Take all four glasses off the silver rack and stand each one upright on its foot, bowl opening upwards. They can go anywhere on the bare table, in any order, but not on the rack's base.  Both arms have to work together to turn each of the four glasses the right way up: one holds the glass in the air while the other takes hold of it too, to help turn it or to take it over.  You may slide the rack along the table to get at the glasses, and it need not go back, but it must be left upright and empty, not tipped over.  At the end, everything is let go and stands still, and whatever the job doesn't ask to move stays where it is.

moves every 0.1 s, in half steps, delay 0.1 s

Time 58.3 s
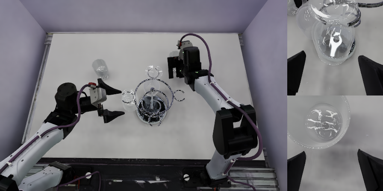C570 R549695360487571570598500518086 L483669307596520520521495402086

R486384503529496508500 L535474507513520494500
R486406507523496506500 L532464506513518491500
R487412509519496506500 L535466507512520492500
R485400514523496506500 L532474506508518494500
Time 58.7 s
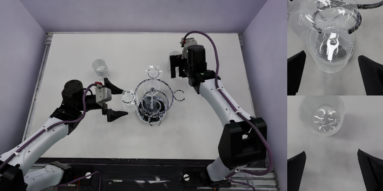C570 R550686356487569571598500518086 L487670308597520514515497401086

R484386521529496508500 L529478504506516495500
R481378530533496508500 L524476504506514495500
R480378532536496509500 L523478502506514495500
R481382534534496510500 L521480503506514495500
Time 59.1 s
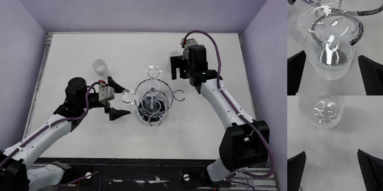C570 R550685353488572568598500518086 L490670308598519511511498401086

R482386531533496508500 L521480503506514495500
R480386532533496508500 L521480501506514495500
R480390532533496508500 L519478502506512495500
R481396534533496508500 L516478501506510495500
